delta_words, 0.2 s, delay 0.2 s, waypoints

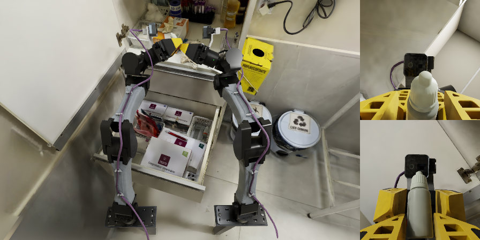R 1 428 612, -93 -30 23, 1 58 81, 21. L -12 415 622, 89 -37 25, -4 -62 -78, 40. Camera 590, -1 83 56, 100 2 0

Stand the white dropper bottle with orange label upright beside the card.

R right 3 down 1 away 5 tipnear 1 cw 2 tipleft 1 close 21 L right 5 up 4 away 5 tipaway 2 open 1
